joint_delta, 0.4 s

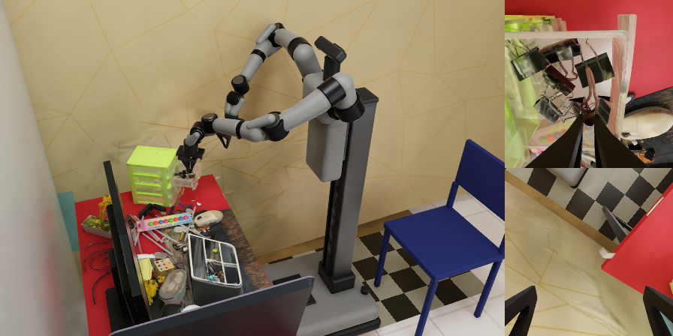R joints -64 86 -81 -131 -19 4 -63, 300 -232 190, -1 1 -100, 82 57 0, 89. L joints -60 -9 -67 -59 -25 30 -73, 512 -134 156, 9 -3 -100, -88 47 -9, 9. Camera 845 1494 1289, -29 -77 -56, -94 35 0

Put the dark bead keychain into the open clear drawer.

R500500500500500500500501 L519485501526484490518493
